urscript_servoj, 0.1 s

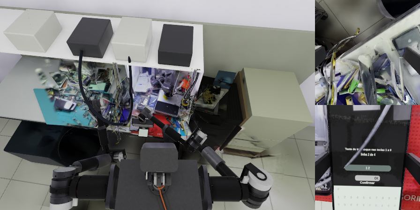R joints 152 -115 -140 -47 23 94 57, 489 116 25, 25 2 -97, -5 -100 -4, 75. L joints -115 -108 85 -106 24 129 -125, 464 423 76, -2 0 -100, 66 75 -1, 82. Camera -85 6 1244, 53 0 -84, 1 -100 0
servoj([2.6540, -2.0114, -2.4520, -0.8150, 0.4042, 1.6349, 0.9958]) # right
rq_move(22) # right
servoj([-2.0048, -1.8768, 1.4769, -1.8543, 0.4210, 2.2557, -2.1879]) # left
rq_move(0) # left

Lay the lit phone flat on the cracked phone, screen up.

servoj([2.6676, -2.0160, -2.4568, -0.7900, 0.4106, 1.6260, 0.9956]) # right
rq_move(57) # right
servoj([-1.9996, -1.8803, 1.4777, -1.8562, 0.4210, 2.2528, -2.1890]) # left
